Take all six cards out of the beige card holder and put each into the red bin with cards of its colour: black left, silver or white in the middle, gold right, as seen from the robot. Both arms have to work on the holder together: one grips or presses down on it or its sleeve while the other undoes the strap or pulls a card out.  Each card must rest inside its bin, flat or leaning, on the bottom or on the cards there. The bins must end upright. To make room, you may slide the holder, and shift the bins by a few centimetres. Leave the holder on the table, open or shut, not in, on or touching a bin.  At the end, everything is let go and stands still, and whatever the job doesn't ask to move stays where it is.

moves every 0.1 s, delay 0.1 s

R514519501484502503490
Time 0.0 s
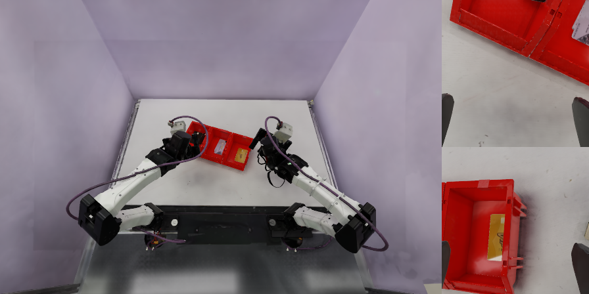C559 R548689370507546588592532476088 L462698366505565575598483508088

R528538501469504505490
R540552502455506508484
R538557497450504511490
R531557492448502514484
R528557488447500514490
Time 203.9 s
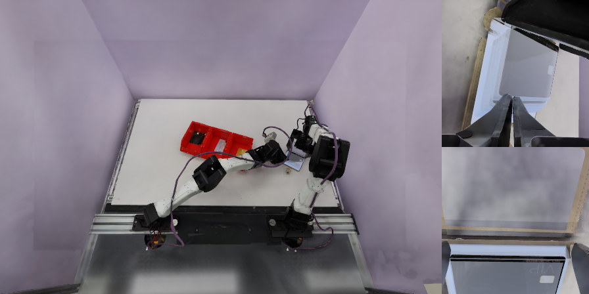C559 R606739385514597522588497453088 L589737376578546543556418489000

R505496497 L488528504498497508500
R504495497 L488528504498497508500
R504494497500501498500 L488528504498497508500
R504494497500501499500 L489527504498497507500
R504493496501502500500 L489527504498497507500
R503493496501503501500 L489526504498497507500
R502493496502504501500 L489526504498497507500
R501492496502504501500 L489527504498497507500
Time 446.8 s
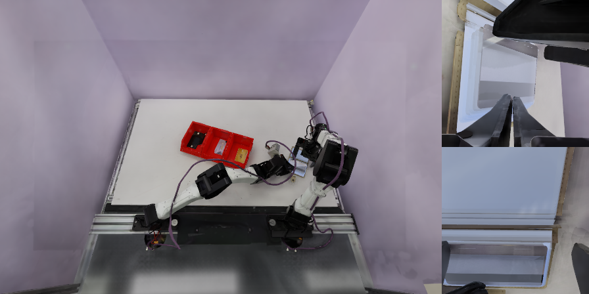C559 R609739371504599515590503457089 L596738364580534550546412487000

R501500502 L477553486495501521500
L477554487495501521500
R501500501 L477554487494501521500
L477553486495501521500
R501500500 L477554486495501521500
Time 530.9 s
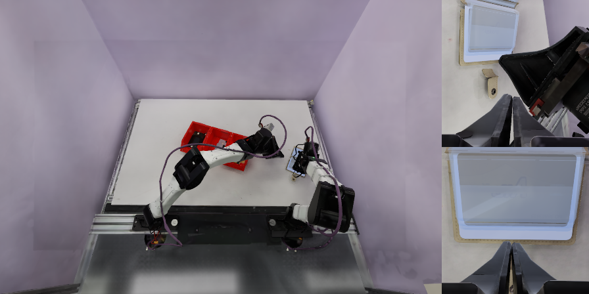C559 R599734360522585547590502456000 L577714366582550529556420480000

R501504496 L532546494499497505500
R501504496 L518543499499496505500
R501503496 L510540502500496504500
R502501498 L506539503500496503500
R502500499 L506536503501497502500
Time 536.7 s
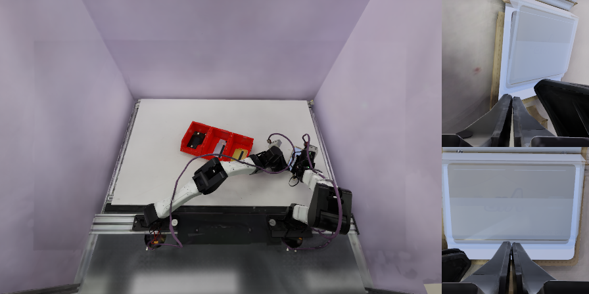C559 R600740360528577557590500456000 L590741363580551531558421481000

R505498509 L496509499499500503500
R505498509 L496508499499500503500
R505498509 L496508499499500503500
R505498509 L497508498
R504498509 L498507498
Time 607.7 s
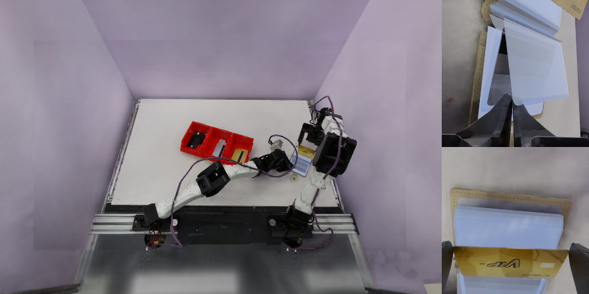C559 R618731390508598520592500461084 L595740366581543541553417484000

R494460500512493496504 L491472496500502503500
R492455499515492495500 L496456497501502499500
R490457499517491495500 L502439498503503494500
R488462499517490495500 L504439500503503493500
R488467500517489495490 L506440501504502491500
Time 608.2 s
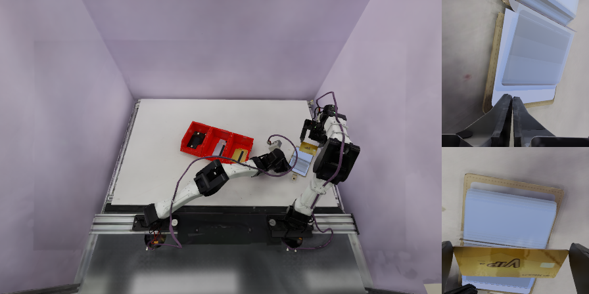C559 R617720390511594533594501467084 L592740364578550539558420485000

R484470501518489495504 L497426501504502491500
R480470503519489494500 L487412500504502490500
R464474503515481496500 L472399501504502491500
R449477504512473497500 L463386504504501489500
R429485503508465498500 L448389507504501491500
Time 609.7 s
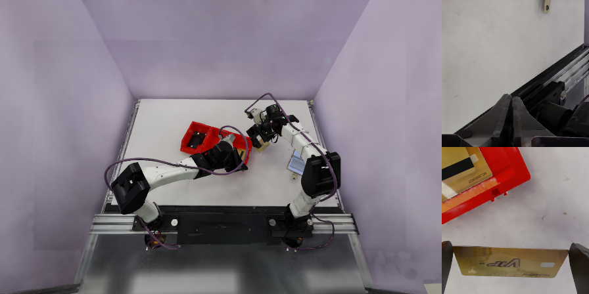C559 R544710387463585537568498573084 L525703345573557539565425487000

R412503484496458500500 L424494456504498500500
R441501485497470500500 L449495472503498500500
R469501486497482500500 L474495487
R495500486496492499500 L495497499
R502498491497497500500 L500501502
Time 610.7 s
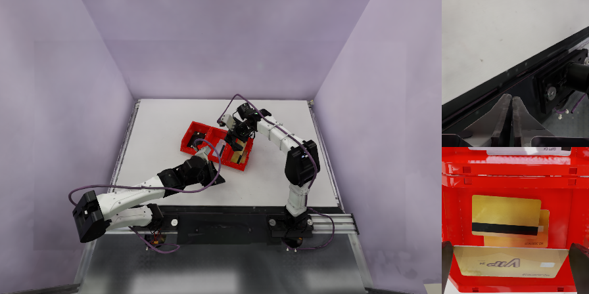C559 R518712384453587516533501594084 L503702332571557541567427487000

R499497500 L502493501
R499497500 L502494501
R500497501 L502496501
R500497501501500501490 L502496501
R500497501501500501504 L502496501
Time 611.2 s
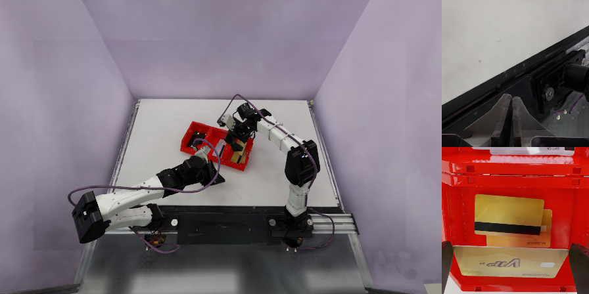C559 R518712383453587515532501595084 L503702332571556542566426486000

R500497501 L502497500
R500497501 L502498500
R500497501501500500490 L502498500
R500498501501500500504 L501498499
R500498501
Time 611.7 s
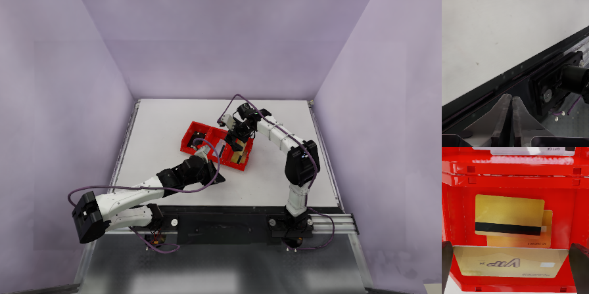C559 R518712383453587515532502595084 L503701332572555542565426486000

R500498501
R500498501
R500498500
R500498500501500500490
R500499500501500500504
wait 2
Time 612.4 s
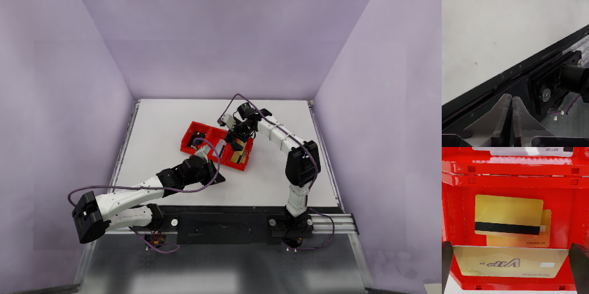C559 R518711383452586516532501595084 L503701332572555542565425486000

R500502501
R500502501
R500518501500500500490
R500533501
R501548500499500500504
R500554500
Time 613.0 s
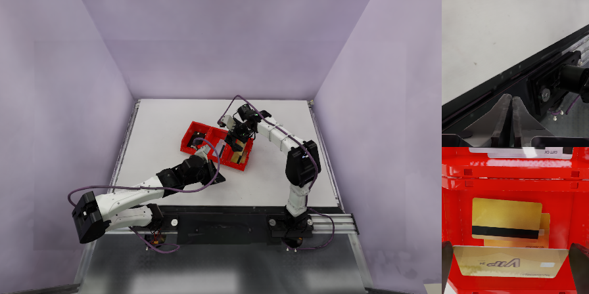C559 R518715383452586516532500595084 L503700332572555542565425486000

R498545503
R497540505
R498538504
R499539502
R501533500497500499500
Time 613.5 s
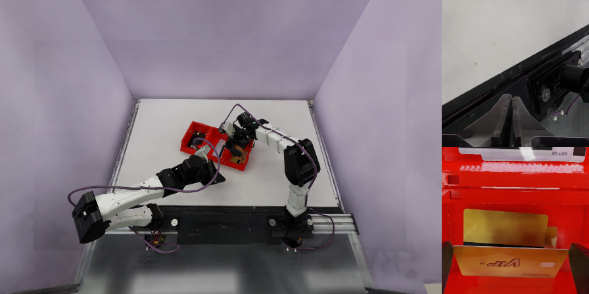C559 R517725383451585518532499595084 L503701332572555542565425486000

R501527498497500498500
R502522497497500498514
R502520497496500498505
R503521496496501498500
R503521495495501498500
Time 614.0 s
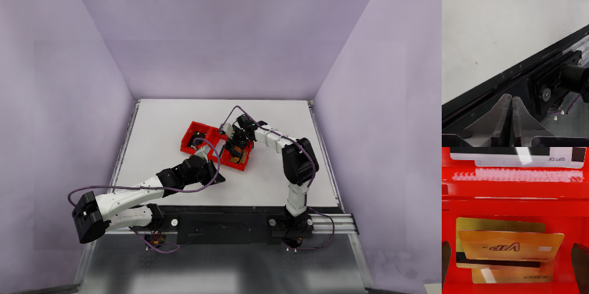C559 R517728385450585519532498595088 L503701332572555542565425486000

R503519494496500498500
R503513495496500498500
R501505498
hold
R500476501
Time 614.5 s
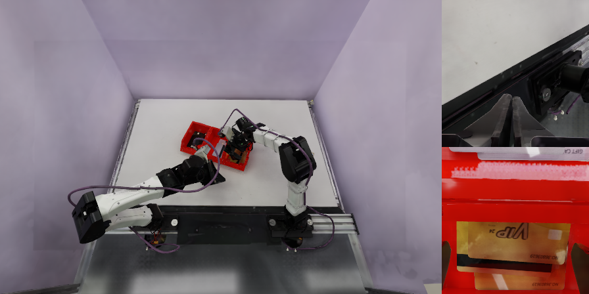C559 R518733383452587515532501595088 L503701332572555542565425486000

R500455501
R503432501
R506416500501501501500
R539423496502519499483
R571435491503537497483
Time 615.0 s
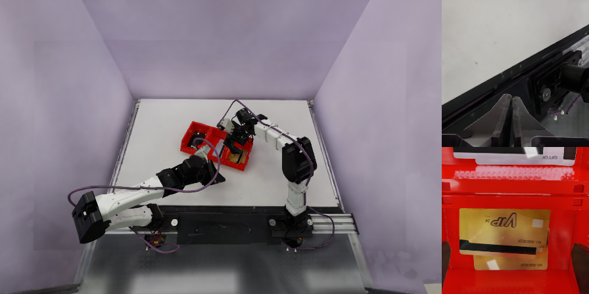C559 R517719386452586517533500594086 L503701332572555542565425486000

R597458483503553496471
R607476480503562497482
R601493477505564499472 L522502515500501499500
R594501479509565500483 L544503529500502498500
R588507477514565502472 L565505542500504497500
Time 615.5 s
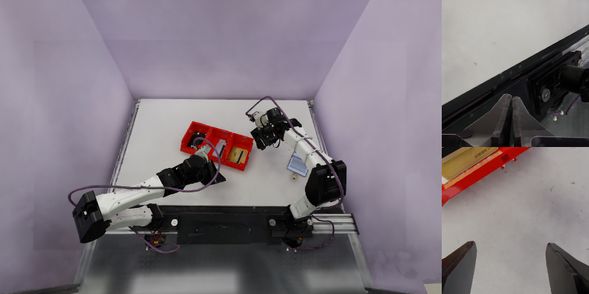C559 R553708379475587542582496558045 L505700333572555542565425486000

R584508476518566503483 L573505548500505495500
R580512473522566504474 L572502548501505494500
R577513473525566504485 L573490548504506491500
R567520477523554503483 L574489548504506491500
R559525483520542501494 L571497546503506493500
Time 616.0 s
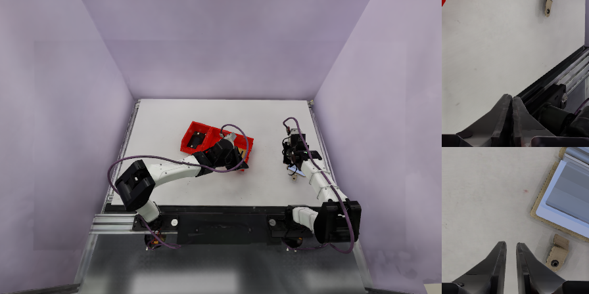C559 R583718362513580559599495485004 L533704351575555537563424486000

R547530492515526500500 L567506541502506495500
R539533497512514499500 L565511537501506496500
R525526505510507498500 L561518526501506498500
R514519511510501498500 L558525516500505500500
R505506516509498497500 L554535500499504503500
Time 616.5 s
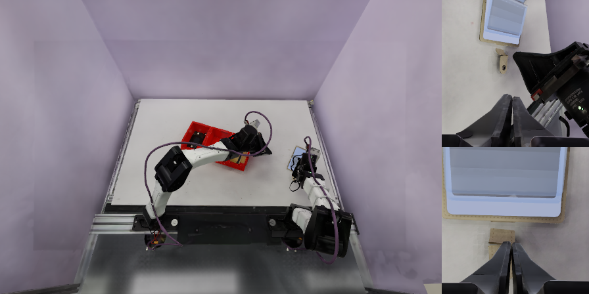C559 R599735353531576557589499454000 L560705369581548534556419482000

R504496516509498497500 L553541489498503505500
R504491514508499497500 L553547480497502506500
R504492510506500498500 L551549479497500507500
R503495506504500498500 L541549486497498506500
R502496504502500498500 L531549492498497506500
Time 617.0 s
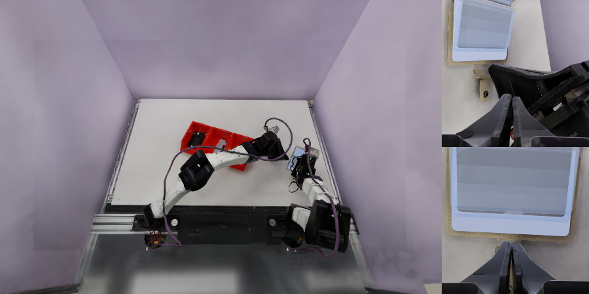C559 R599736357530572563590501456000 L583716364582549529556420479000

R502497503 L517548498498496506500
R502498502 L509545501499496505500
R502498501 L504542503499497504500
R502499500 L504540503500497503500
L504528503
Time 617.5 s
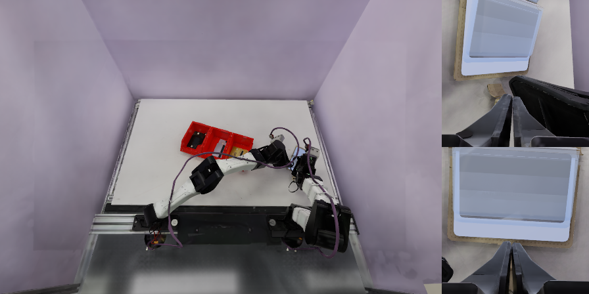C559 R600735358530571564590501456000 L589730362579554528560422482000

L504518502
L503508502
L504503501502499498500
L504504501
L503504501
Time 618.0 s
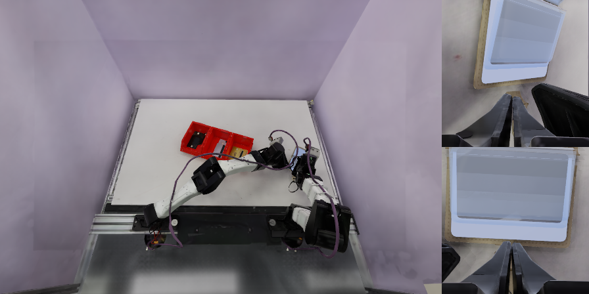C559 R600735358531571564590500456000 L589735363578555529561423483000

L502506500
L501508499
L500509498
L499509499
L498507499
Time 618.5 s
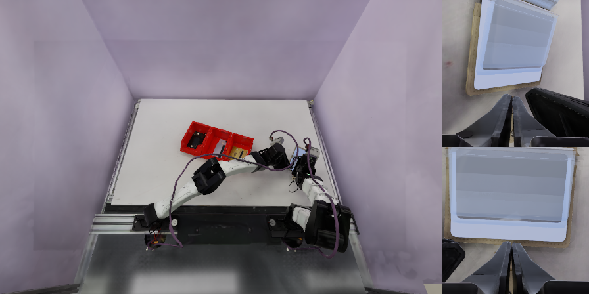C559 R600735358531571564590500456000 L591735363579553530560422481000

L498503500
L498501501
hold
hold
hold
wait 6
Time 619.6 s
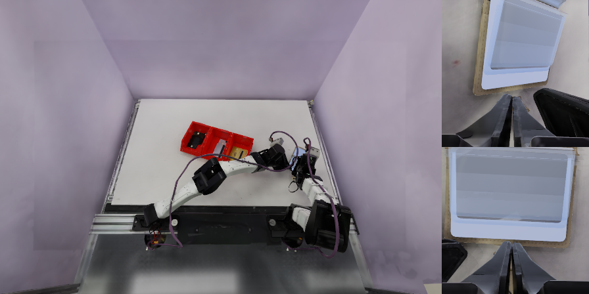C559 R600735358531571564590500456000 L590737363579554530560422482000

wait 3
R501502503501501500500 L501501501
R501504505502502499500 L502503504500501500500
R502506507503503499500 L502505505500502500500
R503505510505504498500 L504507506
R502504510505504499500 L504508506
R501505508505503499500 L503508505
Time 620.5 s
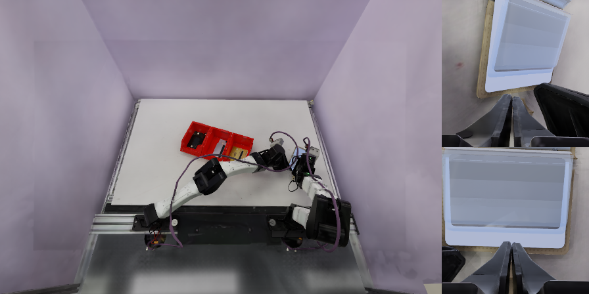C559 R601737359534570563589499454000 L591738363578554530561423482000

R501505506504502500500 L501508504
R500505505504501500500 L501506504
R499505504503501500500 L501505504
R499504503 L500508504
R499503501 L500511504
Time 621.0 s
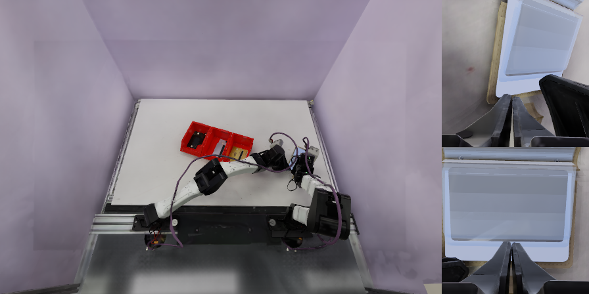C559 R602738361535569563588499453000 L591740363578555530561423482000

R498502500 L499513503
R498502500 L499513502
R498502499 L499511502
R498502500 L500509503
L499509503
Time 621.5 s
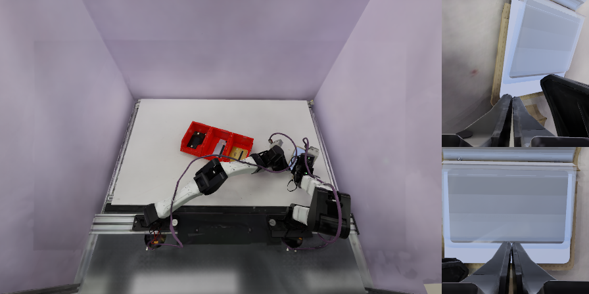C559 R602739361535568564588499452000 L591741363579554530560422482000

L499509503
L499509502
L499509502
L499509502
L498509502
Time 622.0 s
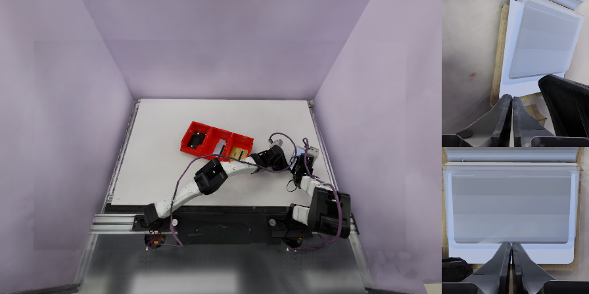C559 R602739361535567565588500452000 L591741364580553529559421481000

L498508501
L498508500
L497508500
L498508500
L498508500
R501501500499500501500 L498508500
R502501502 L498508500
R502501504 L498508500
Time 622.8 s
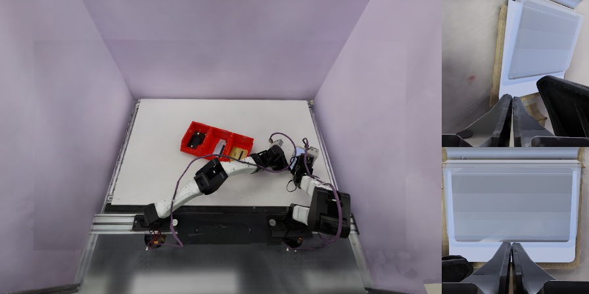C559 R602739361535568564588500452000 L591741364581552528558421480000

R503499506499500501500 L498508500
R504499507 L498508500
R504499506 L497508500
R503499504 L497508500
R501499503 L497508500
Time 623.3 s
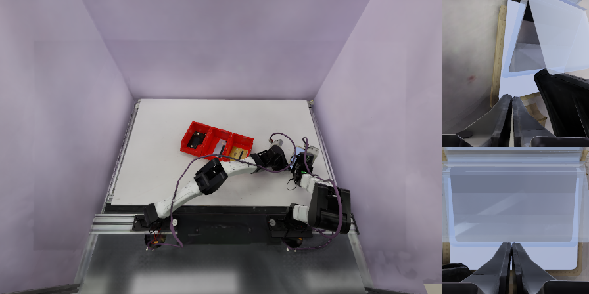C559 R602740363536568564588500452000 L591741364581552528558421480000

R501499502 L497508500
R501499502 L497508500
R501499502 L497508500
L497508500
L498508500
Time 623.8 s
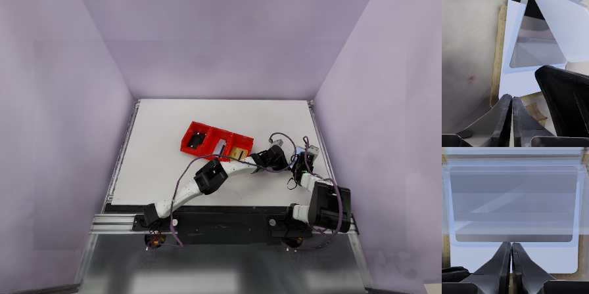C559 R603740363535569564588500452000 L591741364581552528558421480000

L497508500
L498507500
L497508500
L497507500
L497508500
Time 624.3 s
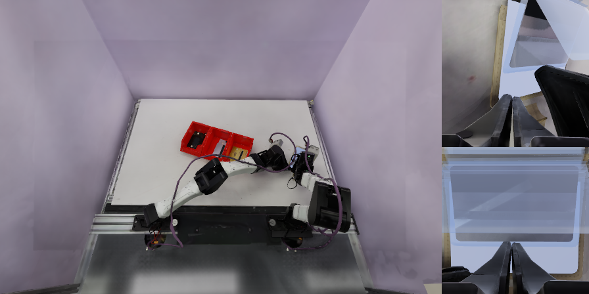C559 R602740363534569564588500452000 L591741364581552528558421480000

R501496500499500500500 L497508500
R501492501498500501500 L497508500
R502490503496500502500 L497508500
R503487506496500503500 L497508500
R504487508495500503500 L497508500
R504490507493500504500 L497508500
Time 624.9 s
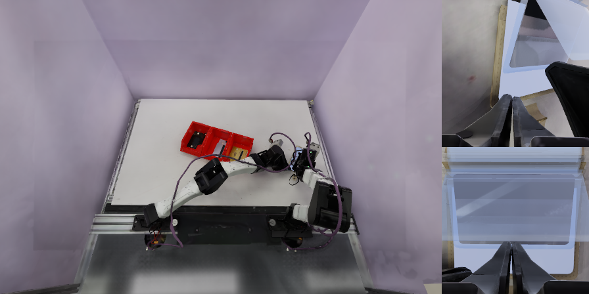C559 R603736365533572561588500452000 L591741364581552528558421480000

R504493507491500505500 L497507500
R504495506491500505500 L497508500
R507495512493499504500 L497508500
R510495517495499502500 L497508500
R515498526497499501500 L497508500
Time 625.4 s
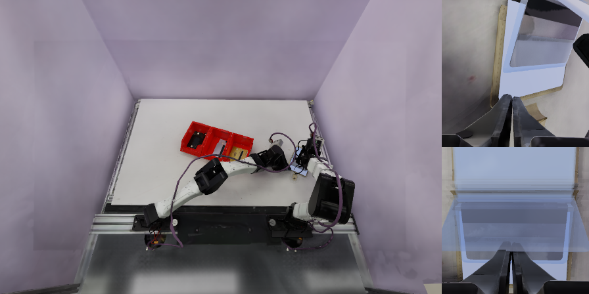C559 R606732370530578555588501452000 L591741364581552528558421480000

R518500532 L497507500
R521502537 L498496501
R522502540 L498484502500498502500
R511497521494500504540 L498475503500496501500
R500492502487500508540 L499466504500495500500
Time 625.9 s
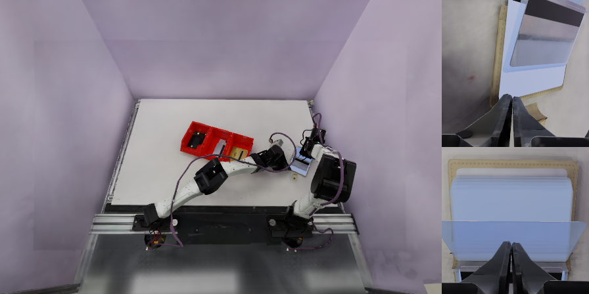C559 R613733382528581551588500452004 L591741364581552528558421480000

R491494486481500509540 L503469508501492499500
R487501477478500508533 L507472511501490498500
R487516474476500505540 L512474514502488496500
R488524473476501502532 L516478515502487494500
R491518480483501500513 L514480509500490494500
